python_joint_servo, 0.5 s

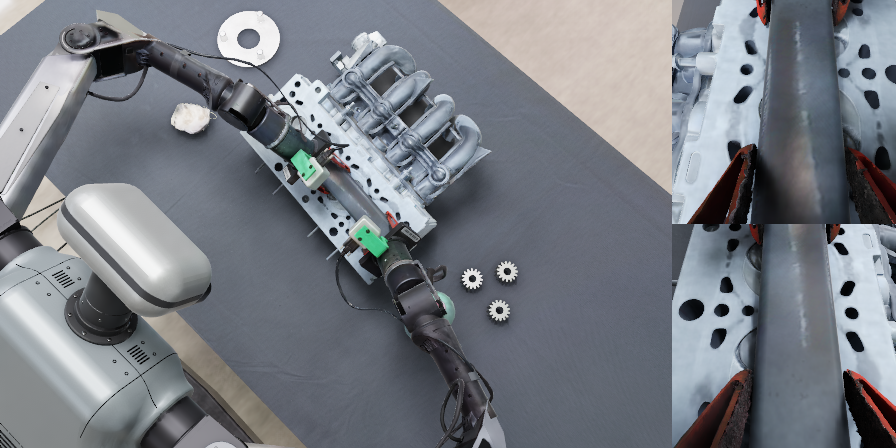R joints 24 125 -59 -30 -33 -19, 461 -142 150, 39 67 -63, 89 -11 44, 50. L joints -25 150 -75 20 34 29, 477 -13 150, 22 -75 -63, -90 9 -43, 50. Camera 153 -307 1424, 20 18 -96, 69 -73 1
right.servo_j([0.414, 2.185, -1.027, -0.529, -0.575, -0.325])
right.gripper.move(0.050)
left.servo_j([-0.445, 2.617, -1.303, 0.354, 0.600, 0.505])
left.gripper.move(0.050)

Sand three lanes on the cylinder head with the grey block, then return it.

right.servo_j([0.403, 2.164, -1.024, -0.514, -0.588, -0.343])
right.gripper.move(0.008)
left.servo_j([-0.436, 2.636, -1.303, 0.378, 0.617, 0.483])
left.gripper.move(0.007)
